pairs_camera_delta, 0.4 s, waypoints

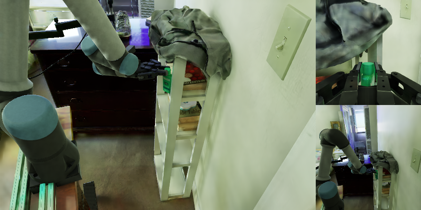R 23 -130 843, 93 13 -35, -35 60 -72, 22. Camera 600, 0 -76 -66

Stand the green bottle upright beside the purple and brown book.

position x=+5 y=+0 z=+3 rotation rx=+0.0 ry=+0.5 rz=+0.2 grip=-21
